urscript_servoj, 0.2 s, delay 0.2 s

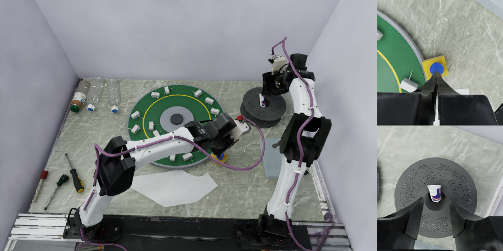R joints -12 132 122 -42 -21 -24, 567 -377 130, 64 23 -73, 34 -94 0, 47. L joints -59 125 107 -32 0 0, 287 -166 101, 33 -54 -78, -85 -52 0, 0. Camera -104 -44 867, 54 2 -84, 3 -100 0
servoj([-0.2094, 2.3051, 2.1332, -0.7385, -0.3688, -0.4248]) # right
rq_move(118) # right
servoj([-1.0251, 2.1895, 1.8592, -0.5605, 0.0014, -0.0063]) # left
rq_move(255) # left

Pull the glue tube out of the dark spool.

servoj([-0.1879, 2.3516, 2.0927, -0.6450, -0.3563, -0.4303]) # right
rq_move(120) # right
